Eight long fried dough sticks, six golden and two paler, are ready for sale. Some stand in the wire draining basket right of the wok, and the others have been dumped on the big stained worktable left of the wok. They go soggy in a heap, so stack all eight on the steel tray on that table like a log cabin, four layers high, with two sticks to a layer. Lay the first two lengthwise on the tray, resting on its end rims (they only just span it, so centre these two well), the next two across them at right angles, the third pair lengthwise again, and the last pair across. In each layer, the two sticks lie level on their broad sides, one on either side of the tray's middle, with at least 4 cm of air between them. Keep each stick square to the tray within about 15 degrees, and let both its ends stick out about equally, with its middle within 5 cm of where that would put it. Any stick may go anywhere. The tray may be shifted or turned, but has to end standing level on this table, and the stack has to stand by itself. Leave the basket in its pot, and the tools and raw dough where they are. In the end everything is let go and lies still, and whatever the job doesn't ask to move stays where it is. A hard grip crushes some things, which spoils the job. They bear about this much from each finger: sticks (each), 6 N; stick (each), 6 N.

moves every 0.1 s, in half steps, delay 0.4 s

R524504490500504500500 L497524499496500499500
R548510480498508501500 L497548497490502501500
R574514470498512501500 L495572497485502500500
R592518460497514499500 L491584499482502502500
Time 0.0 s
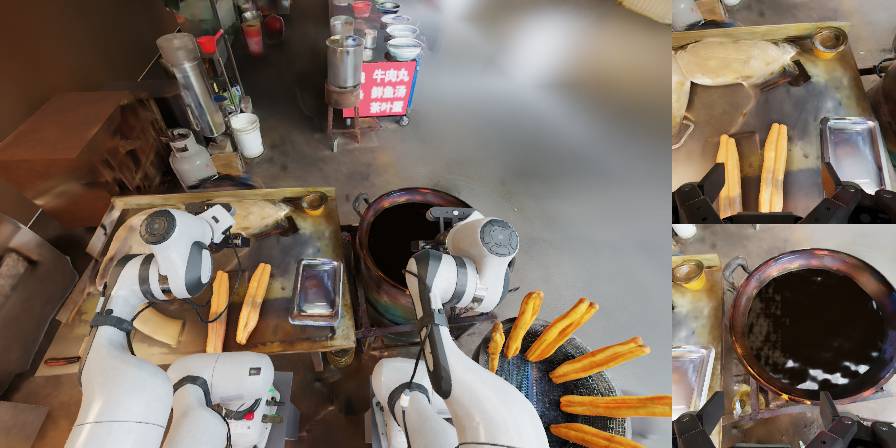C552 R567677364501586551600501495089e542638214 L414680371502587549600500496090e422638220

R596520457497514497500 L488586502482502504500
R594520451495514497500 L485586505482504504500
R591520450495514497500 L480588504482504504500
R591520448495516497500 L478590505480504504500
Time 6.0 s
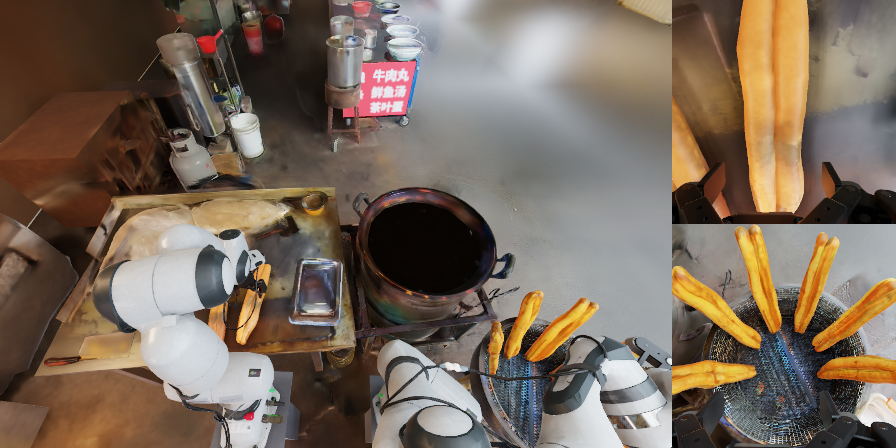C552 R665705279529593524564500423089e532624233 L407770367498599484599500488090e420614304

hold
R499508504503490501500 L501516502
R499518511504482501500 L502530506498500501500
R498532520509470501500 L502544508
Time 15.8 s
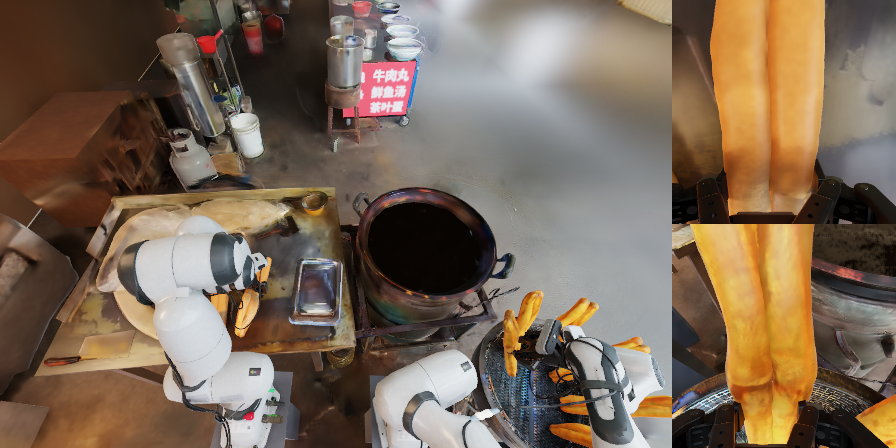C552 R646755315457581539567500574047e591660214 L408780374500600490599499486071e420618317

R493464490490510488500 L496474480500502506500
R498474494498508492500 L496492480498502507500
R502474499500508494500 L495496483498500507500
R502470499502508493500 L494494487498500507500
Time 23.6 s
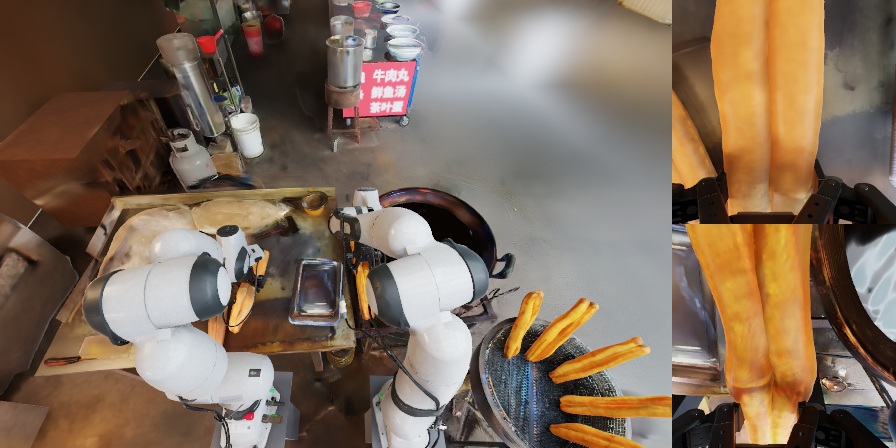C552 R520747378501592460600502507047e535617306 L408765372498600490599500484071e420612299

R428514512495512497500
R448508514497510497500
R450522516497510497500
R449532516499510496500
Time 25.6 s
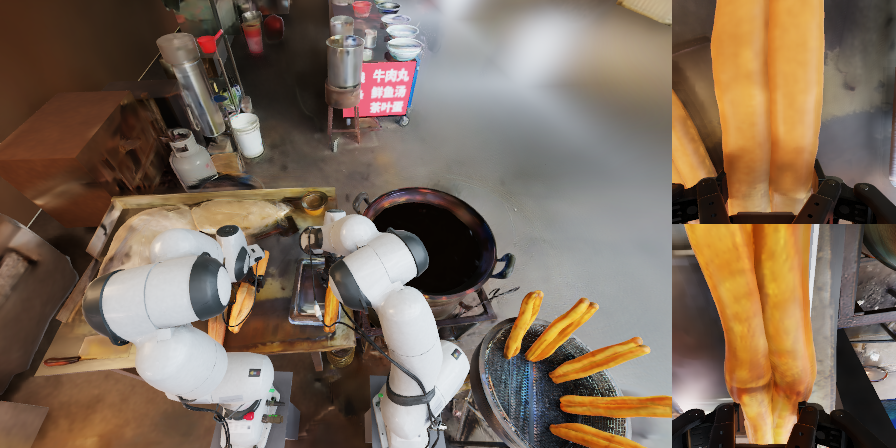C552 R492775374497588452600499492047e517633323 L408765372498600490599500484071e420612299

R497488524505496503500
R497488524505496503500
R497488524505496503500
R498490521
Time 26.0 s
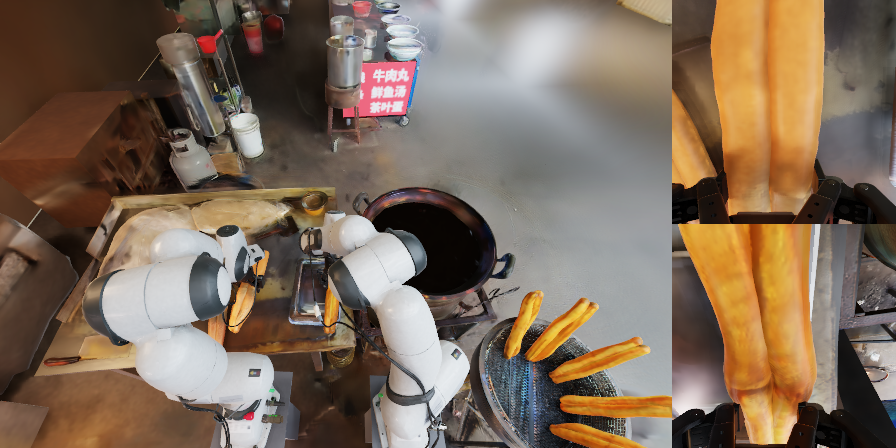C552 R492776374498588452600499492047e517634323 L408765372498600490599500484071e420612299

R500492515
R505494509
R507496502
R506498500
R506498498
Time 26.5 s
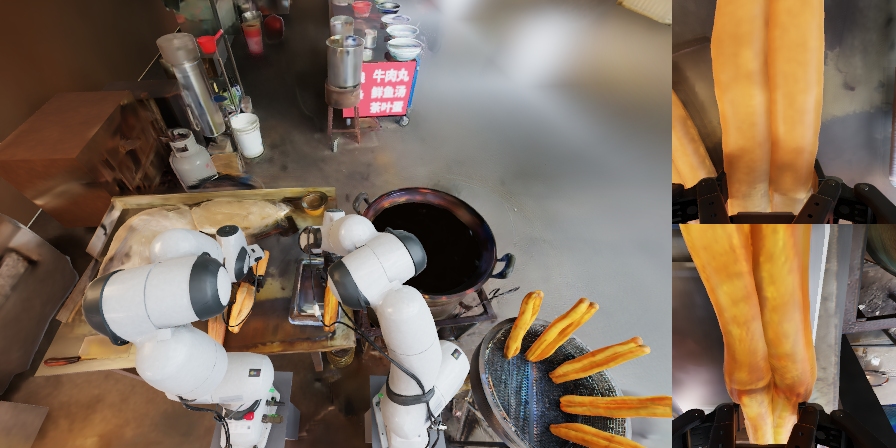C552 R491776377497588453600500494047e517634323 L408765372498600490599500484071e420612299

R503498497
R503498495
R503498495
R503498495
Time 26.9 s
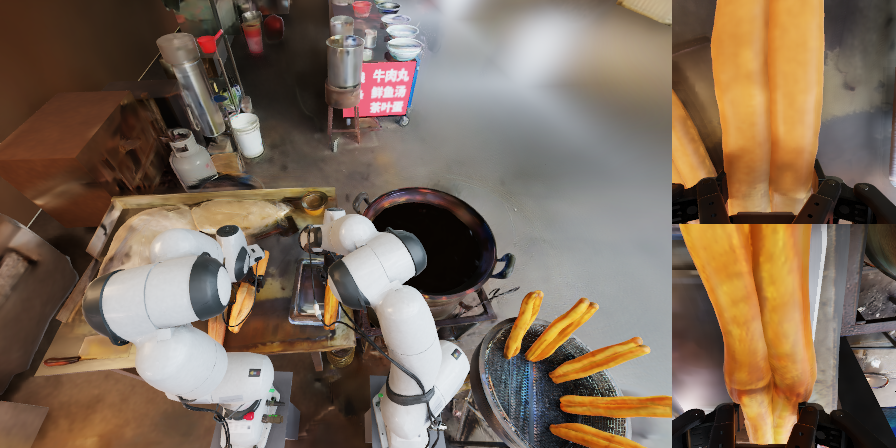C552 R492775378497589454600500494047e517634323 L408765372498600490599500484071e420612299

R503498495
R503498495
R503498495
R503498495
R503498495
R501498496499500498540
R501498497499500498540
R501498497499500498540
R501498497499500498529
R502498499499500498515
hold
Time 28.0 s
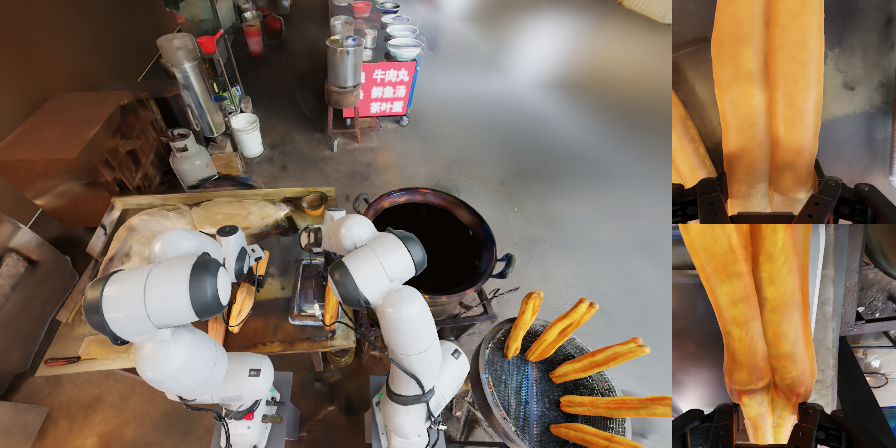C552 R492775378497589454600500494054e517634323 L408765372498600490599500484071e420612299

hold
hold
hold
hold
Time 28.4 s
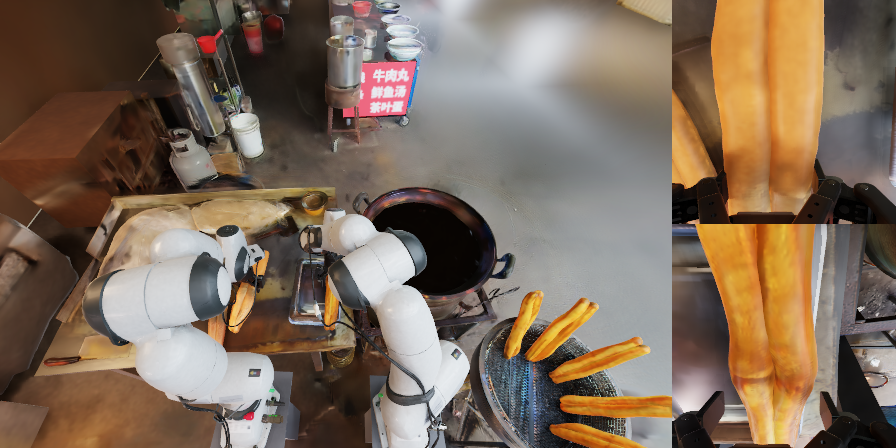C552 R492775377497589454600500494089e517634323 L408765372498600490599500484071e420612299

hold
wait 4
R498472501
R498448501
R505422503 L518498503
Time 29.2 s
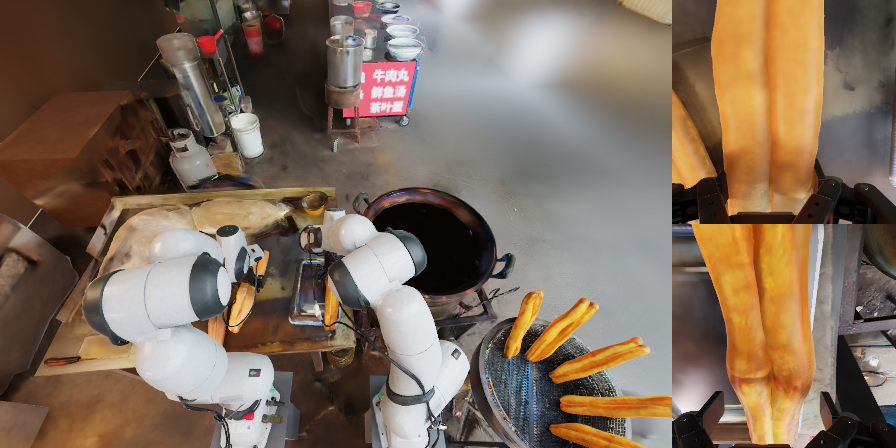C552 R492775377498589454600499494089e517634323 L408765372498600490599500484071e420612299

R511404503503500503500 L535498504501498497500
R517406501 L546498506
R537416497507500502500 L561496508501494497500
R555432489509498501500 L574496510501492497500
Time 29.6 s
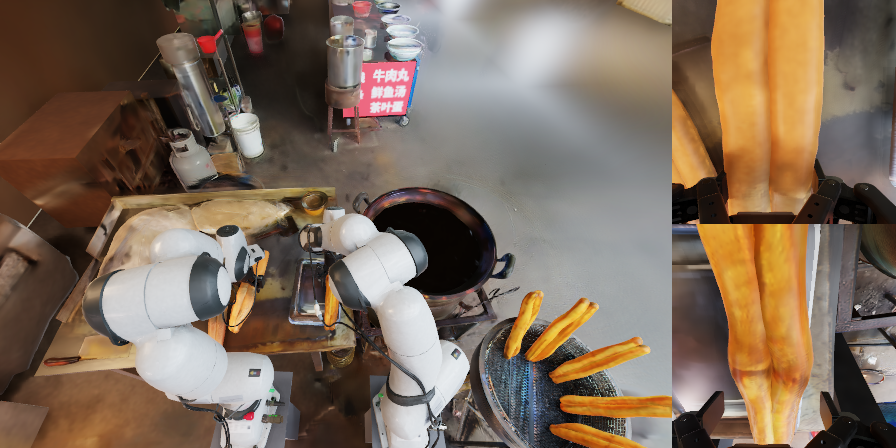C552 R492772377498588453600499494089e518632322 L408765372498600490599500484071e420612299

R570442484509498501500 L585494511501490496500
R557460480507498502500 L572494509499492496500
R561464481508496504500 L577492511499490496500
R568466483510494505500 L582492514499490496500
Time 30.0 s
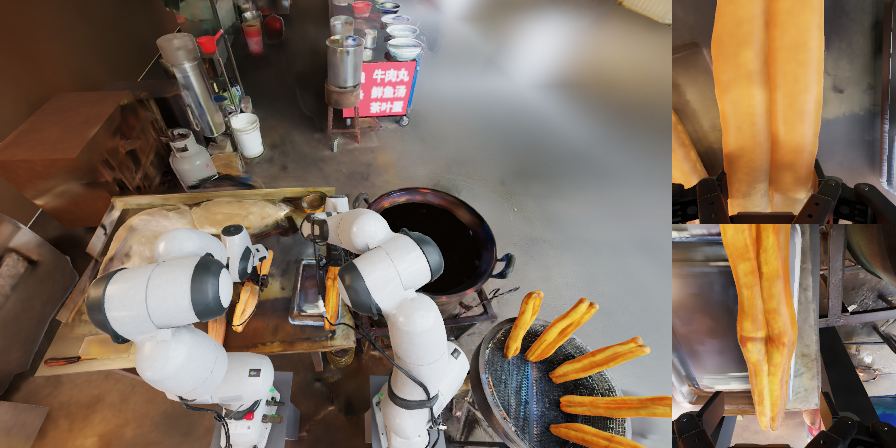C552 R496758379499589455600499494089e523626317 L413765373498600491599500483071e421612299

R577464486513494507500 L593490517499488496500
R562472489511494507500 L580492514499490496500
R565472492513494508500 L582492514497490497500
R570474495515492508500 L585494515497490497500
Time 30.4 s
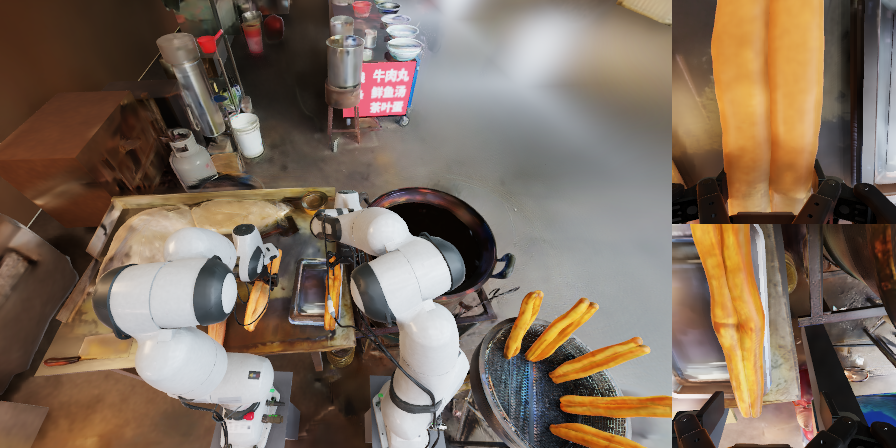C552 R506751378500591458600497494089e529621311 L423764373500600491599499485071e423612299

R580474495515490508500 L595494516496490495500
R564480497513492508500 L581496512494490495500
R566478496515492508500 L583504511494490495500
R571478498515492508500 L584512513492490496500
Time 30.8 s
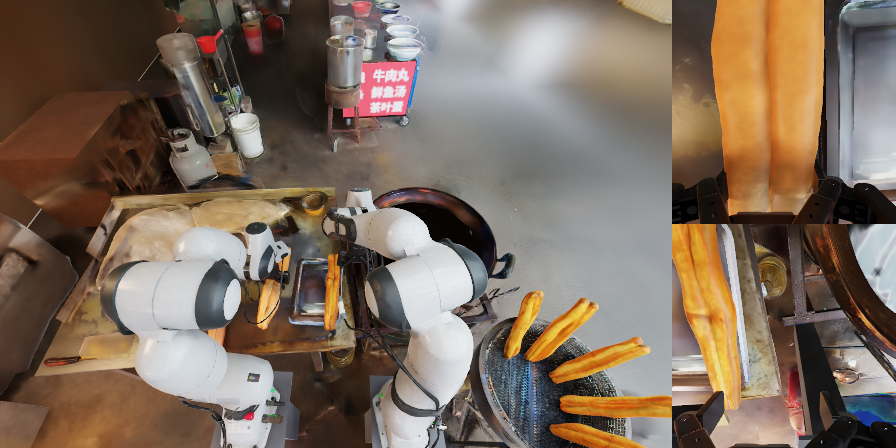C552 R517745377501592461600497495089e536617305 L434763375501600492599498487071e425612299

R579476498517490507500 L592518513494490495500
R563480499515492508500 L580516513495490497500
R565478498516492510500 L562532512495492497500
R568476497518490509500 L545546511495492497500
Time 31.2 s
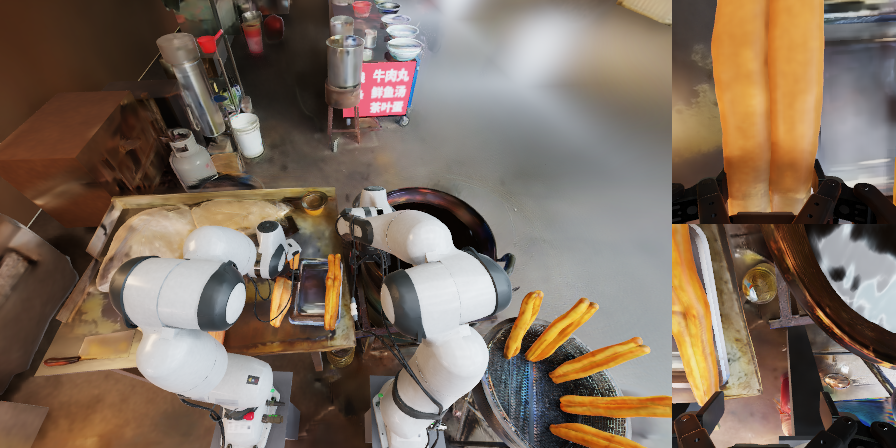C552 R528742376502594465600497497089e542614299 L445763377503600493599496489071e428613300

R579474498517490507500 L535560512497492497500
R563478499515492508500 L528554510497492499500
R565478498517492507500 L526548509497494499500
R569476499519490507500 L523540507497494499500
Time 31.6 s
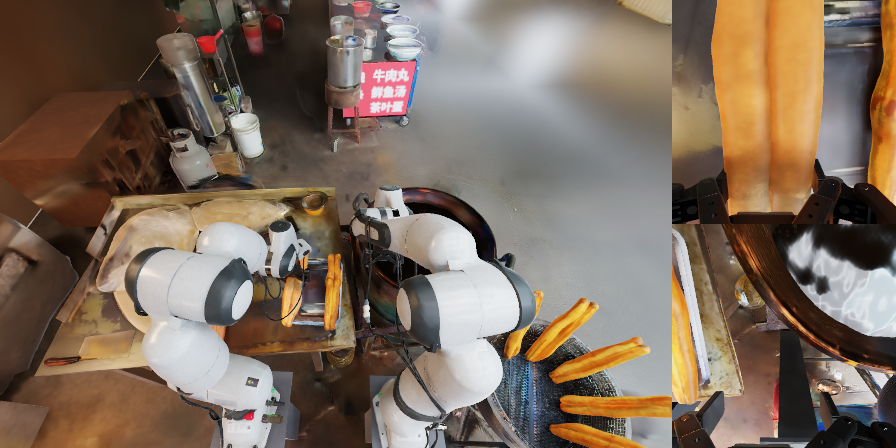C552 R540738376502595469600498499089e548612294 L454765378504600492599495490071e430614305

R577474499519490507500 L521536508497494499500
R560478498517490507500 L519528507497494499500
R564478497517490507500 L519518507497494499500
R568478495519490507500 L519510507499494498500
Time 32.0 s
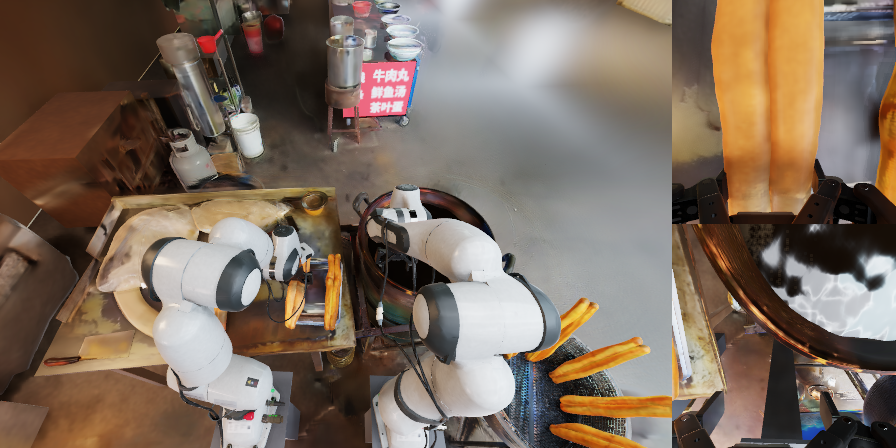C552 R552734375502596473600498501089e554611287 L456773378504600491599495491071e432617312

R578476494519490507500 L519504507499494498500
R562480497517492507500e518502446 L518500505499494498500
R565478494519490507500e517502442 L516500505
R569478493520490504500 L514502504
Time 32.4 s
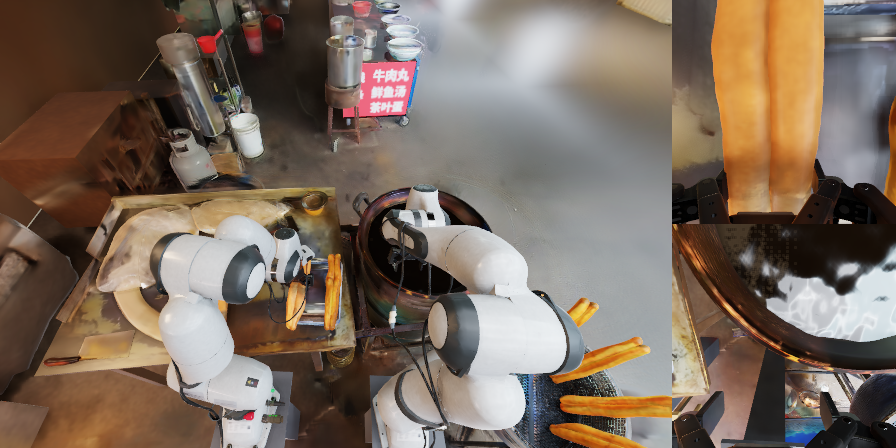C552 R563731374502598478600499503089e559611281 L456777378504599491599495491071e433619316

R579476492520488504500 L509502501
R559478494518490505500 L504504501
R562478491518490505500 L500502500
R568480489520490504500 L496500499
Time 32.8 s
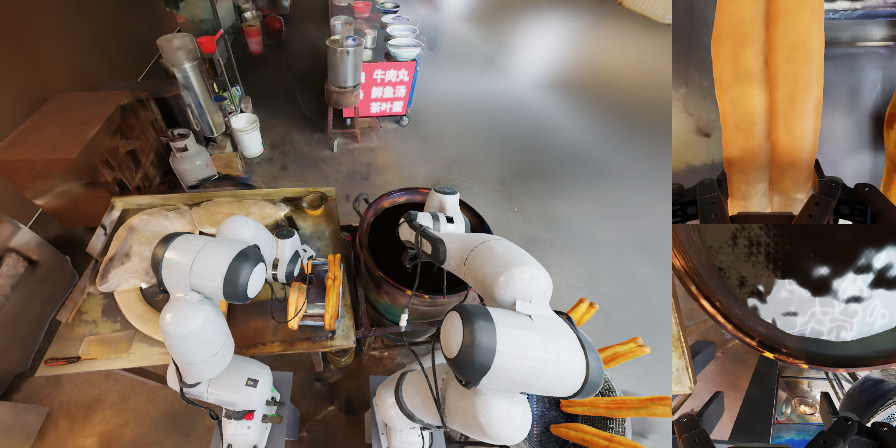C552 R575728372501599483600500504089e562611275 L458777379505599491600494493071e433619316

R579480485522490503500 L496500499
R563482488520490504500 L496500499
R564480484520490504500 L496500499
R566480483520488504500 L497500497
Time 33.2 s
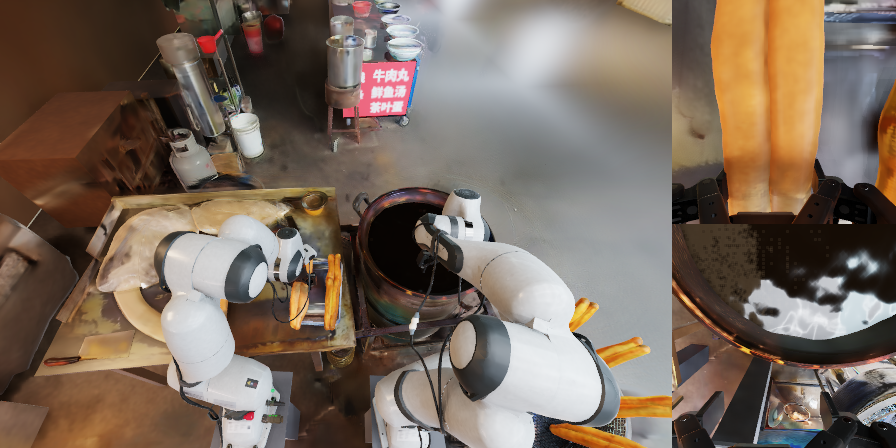C552 R586726370500599488600500507089e564612269 L459777379506599491600494494071e434619317

R576480482521488502500
R563482486520490502500
R564482482521490502500
R567482479521490502500
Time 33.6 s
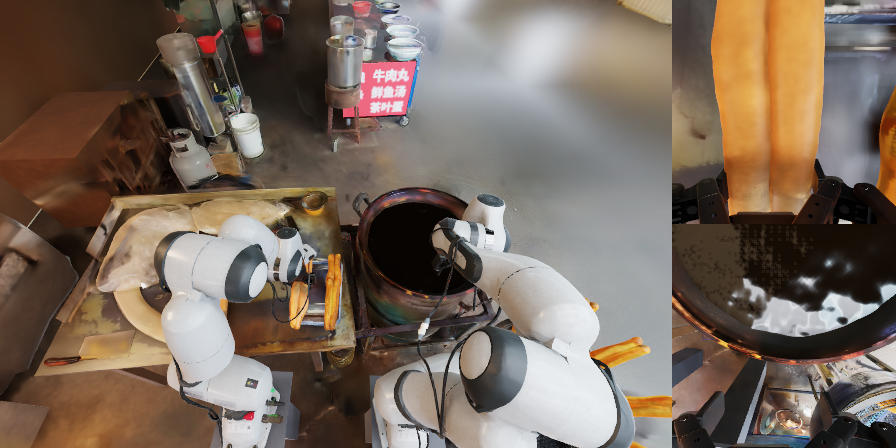C552 R597724366499600494600501509089e566613263 L459777379506599491600494494071e434619317

R576482476523490501500
R561484481521490502500
R562484478521490502500
R566482475521490502500
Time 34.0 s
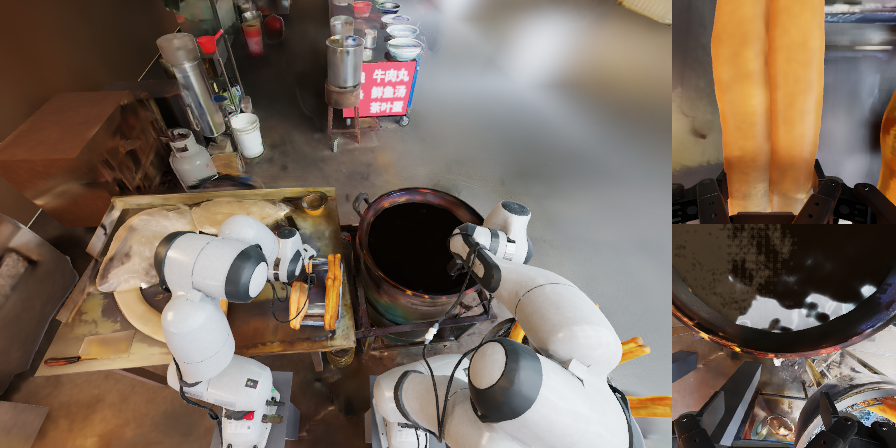C552 R608722362498600499599502511089e568614258 L459777379505599491600494494071e434619317

R576482469523488501500
R564482478521490500500
R569478474521490500500e498514461
R573476473520490498500
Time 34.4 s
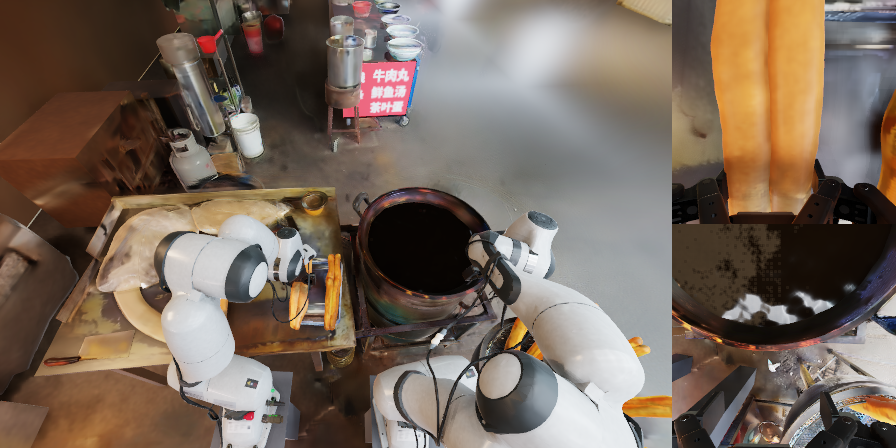C552 R619721357497600505599503513089e569616252 L459777379505599491600494494071e434619317

R582476468522490497500
R570478476520492498500
R569478474521492500500
R570478469523492499500
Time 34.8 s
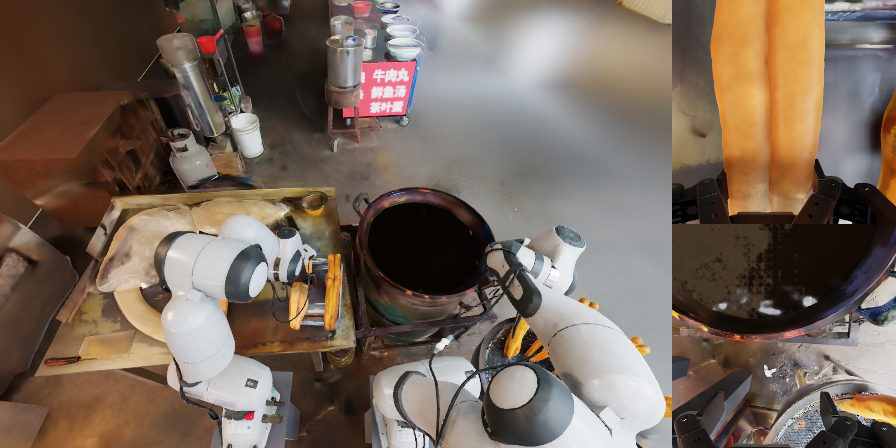C552 R628722351494599512599504516089e570618248 L459777379505599491600494494071e434619317

R579478464525492498500
R566478475523492499500
R567478473523492499500
R569476474525492500500
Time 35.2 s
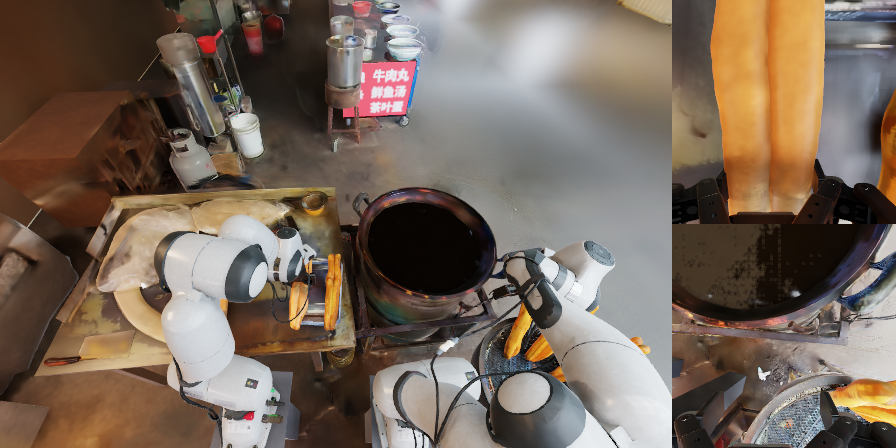C552 R638722345493598517598504519089e571620244 L459777379505599491600494494071e434619317

R578478469525492500500
R565476481523492501500
R565480481525492500500
R567482481526492502500
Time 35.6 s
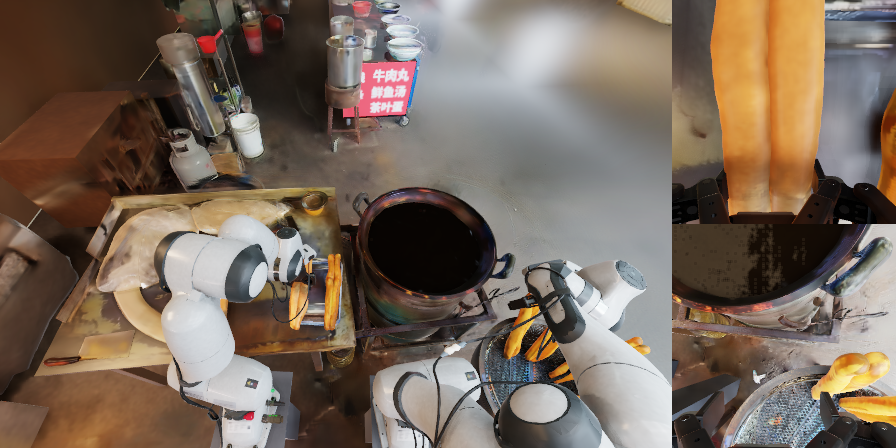C552 R648723337492597522598503521089e573622241 L459777379505599491600494494071e434619317

R576486476528492504500
R564482484526492502500
R563492486529492505500
R563502488532492507500
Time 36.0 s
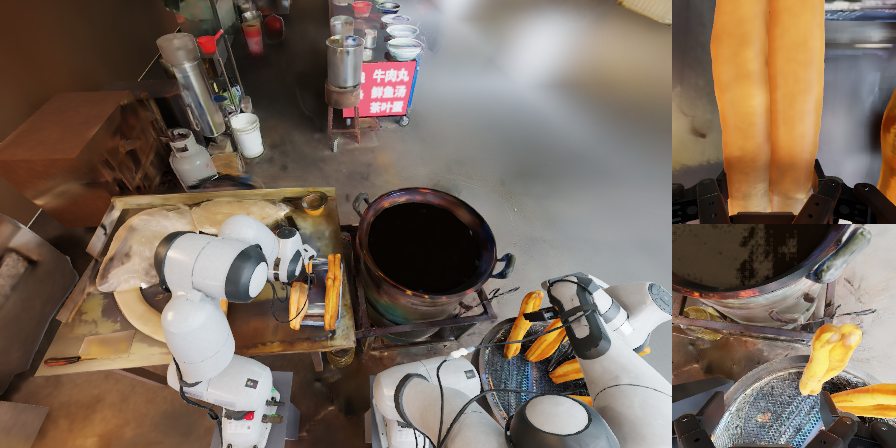C552 R657724329491596528597503523089e576625237 L459777379505599491600494494071e434619317

R571512486534492508500
R561504495532494507500
R556514503533494506500
R552524511536496507500
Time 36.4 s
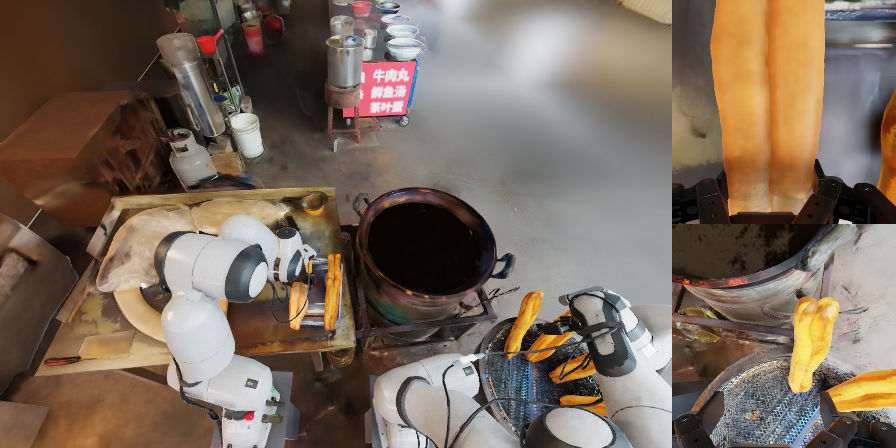C552 R666728323488593534597503525089e581630233 L459777379505599491600494494071e434619317

R554538510538496507500
R550524511533498504500
R546528519535498504500
R543528524532500502500
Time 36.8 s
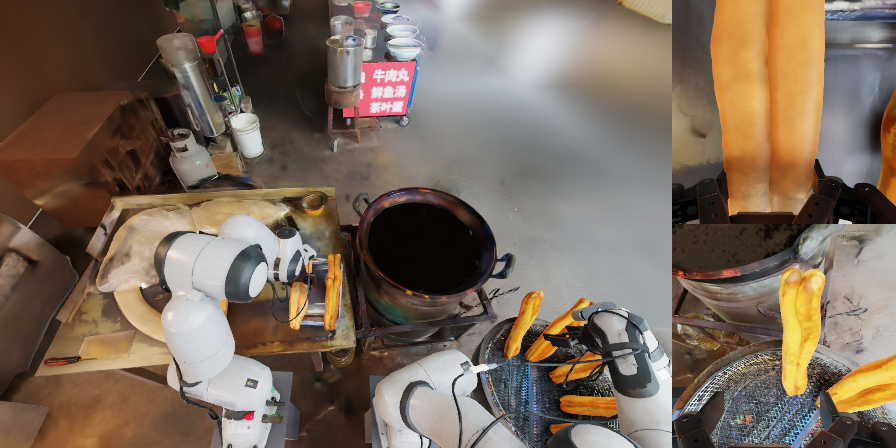C552 R673736319483589542596505528089e588638229 L459777379505599491600494494071e434619317

R541528523530500501500
R543524522527502500500
R546506519523502495500
R545498517521504493500
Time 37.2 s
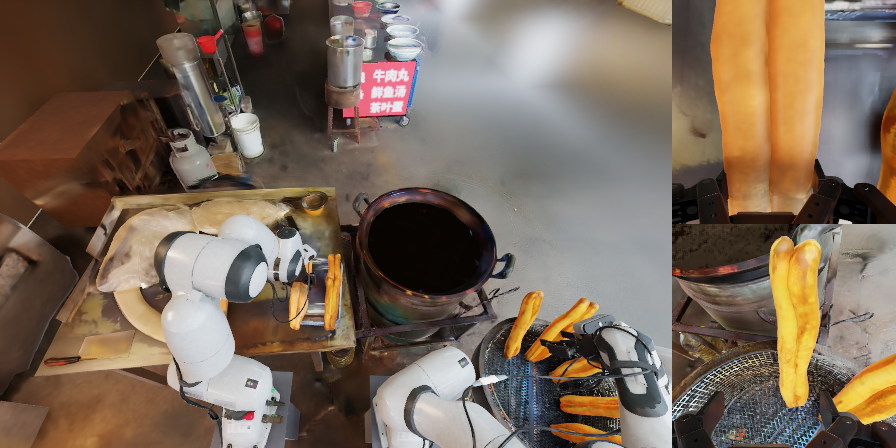C552 R675746318477584550595509530089e595647225 L459777379505599491600494494071e434619317

R546492513518504492500
R545490511516504491500
R545490509516504491500
R545488509515506489500
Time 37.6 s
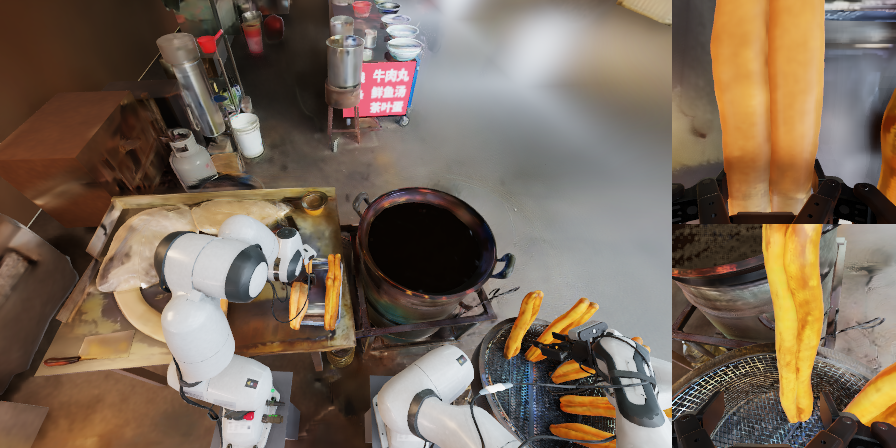C552 R674755320472578556594512532089e600656223 L459777379505599491600494494071e434619317

R547488508515506489500
R547488508515506489500
R545488509513504489500
R546482506513504489500
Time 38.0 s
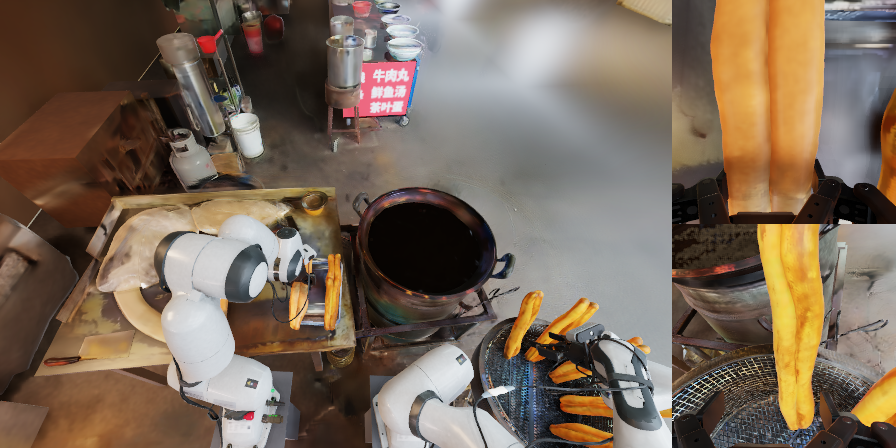C552 R674758322470576558594512532089e601659223 L459777379505599491600494494071e434619317

R548476506513504488500
R549472503511504488500
R549470501511506488500
R548470499510506486500
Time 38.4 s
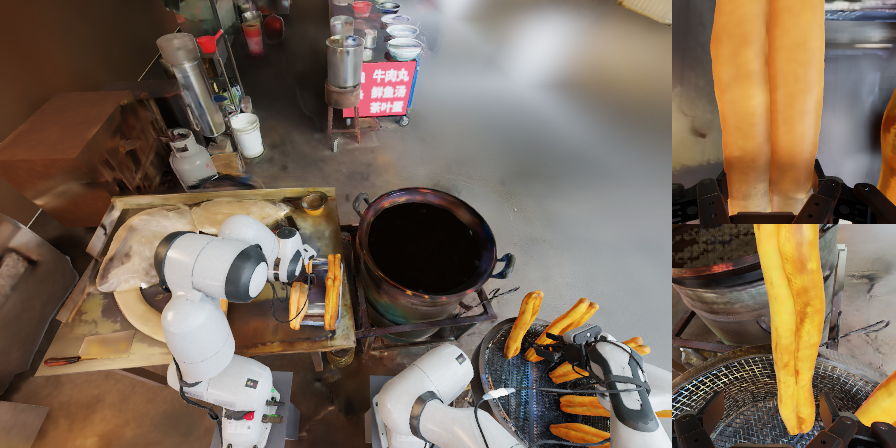C552 R673761322470575559594513532089e602662222 L459777379505599491600494494071e434619317

R546470500511506488500
R538472501510504491500
R523476501508502493500
R511482503508502498500
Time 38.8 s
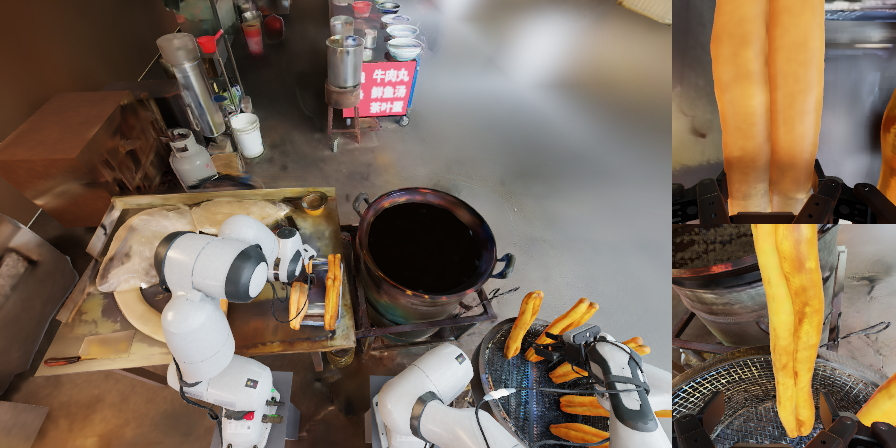C552 R674762323470574560594512532089e603663222 L459777379505599491600494494071e434619317

R501490502
R494494502
R494498502
R493498504
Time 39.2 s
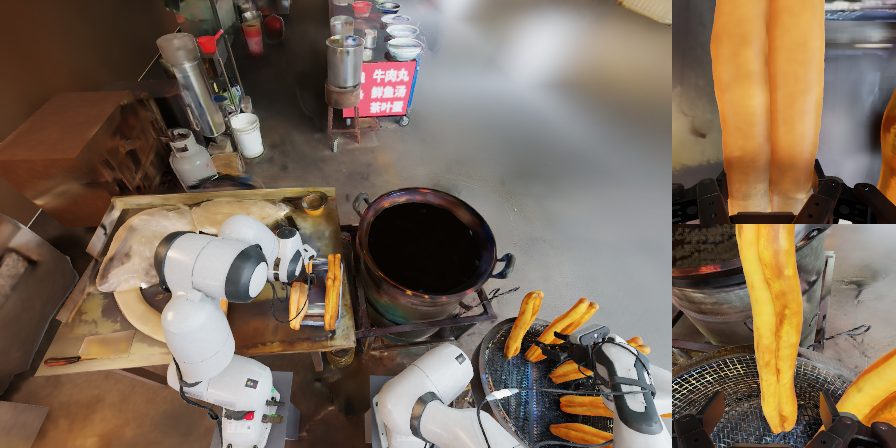C552 R680759323475574562595507531089e603663222 L459777379505599491600494494071e434619317

R493498504
R494498502
R494500500
R494502500
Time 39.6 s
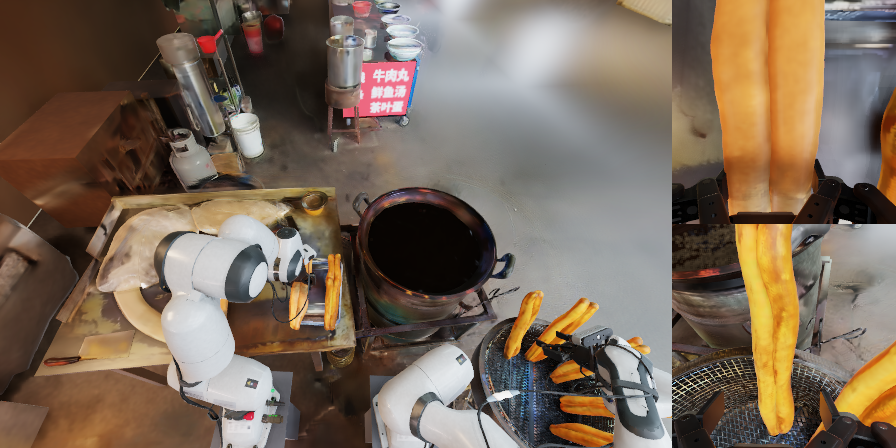C552 R680758323475572564595506530089e602664221 L459777379505599491600494494071e434619317

R495502497
R497502497
R499502496
R501502496
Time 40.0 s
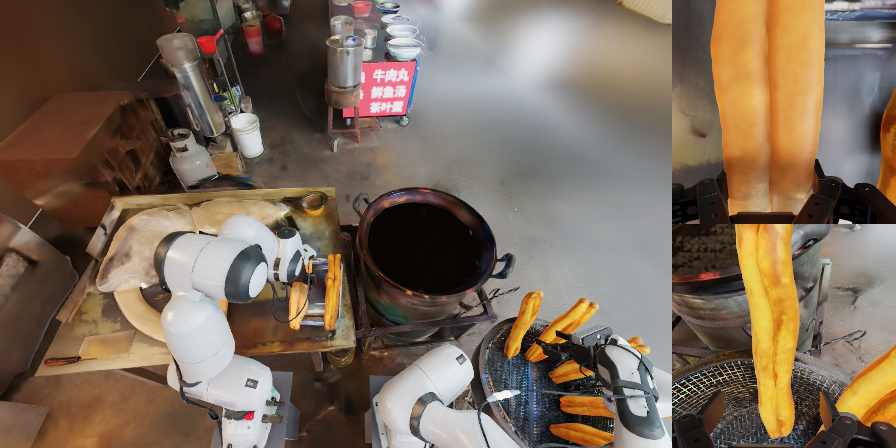C552 R680758323475572565595506530089e602664221 L459777379505599491600494494071e434619317

R501502496
R501500496
R501500496
R494514508497504497500 L501500502500500500519
R488528521496508495500 L501500502500500500519
R481542533494510495500 L501500502500500500519
R475552539492512496500 L501500502500500500507
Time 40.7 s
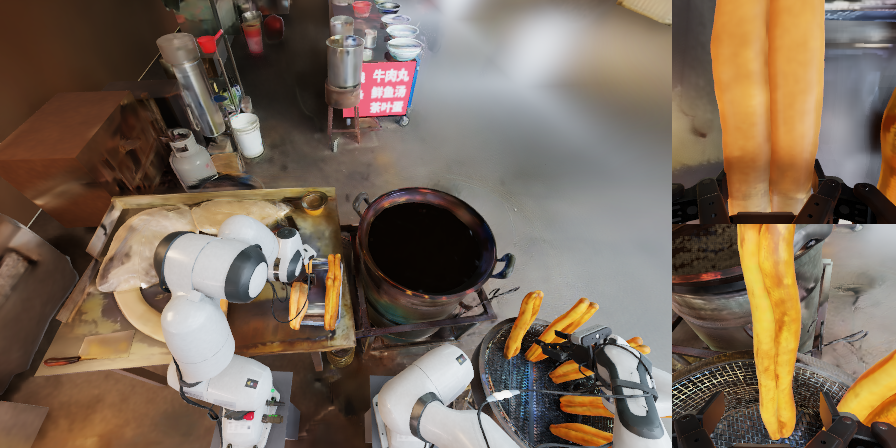C552 R680758324475572565595506530089e602664221 L459777379505599491600494494071e434619317

R477556539493510498500 L501474502
R482556537491508497500 L501448502
R491550530491506497500 L493422498
R498542526489504497500 L484402490
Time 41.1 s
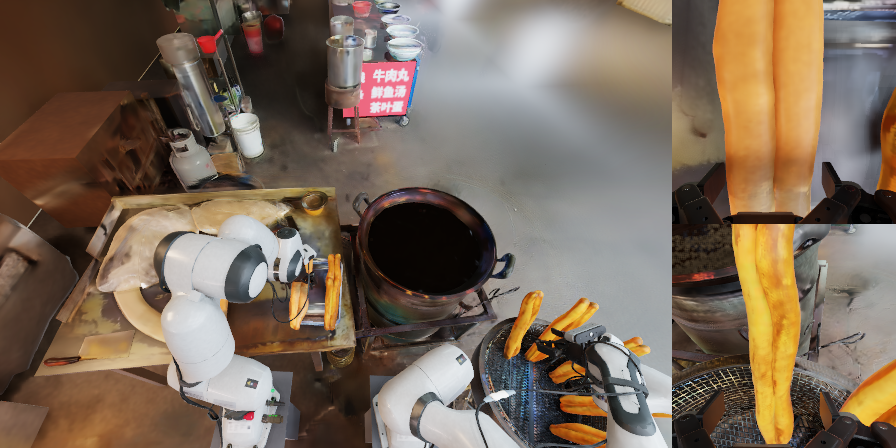C552 R678761327478571567596504528089e603665221 L459777379505599491600494494090e434619316

R500536519491502499500 L479404488
R503530516491500499500 L451424478497496503500
R504528513493500498500 L426448471495494504500
R506528513493502498500 L408468466495494506500
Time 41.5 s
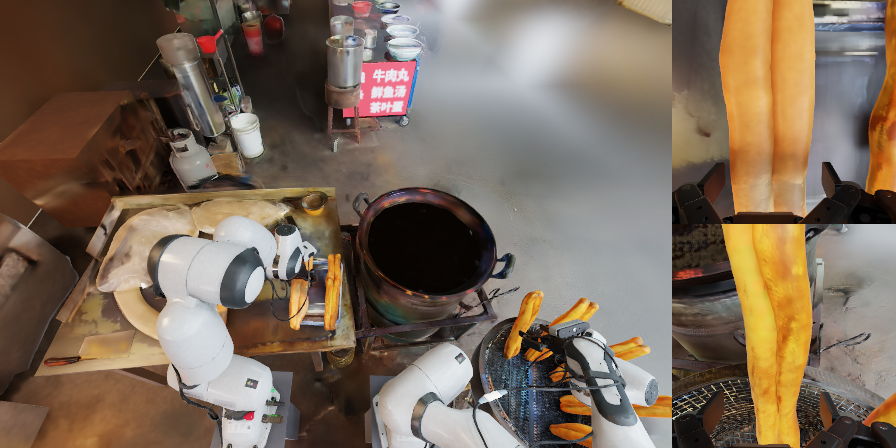C552 R674767333481571568597503524089e604665222 L459771380506599492600494494090e433617312

R507526510493502498500 L419482471495496506500
R507524510493502498500 L418490472495498506500
R507522510493502498500 L416494472495498506500
R508522512495502497500 L407496471495498504500
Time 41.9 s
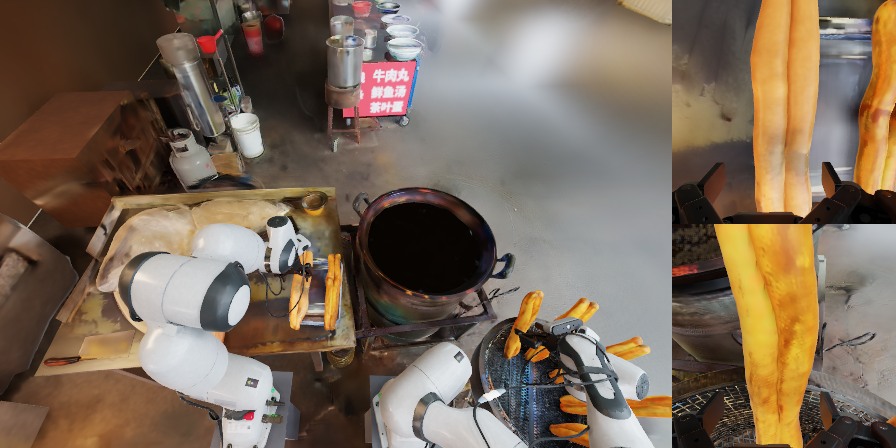C552 R673770335481572567597504524089e606666224 L453760378507599492600493497090e429613301

R507520510495502497500 L421496475495498504500
R507518508 L418494474495498504500
R507516508 L414492473495498506500
R506516506 L407490471495498506500
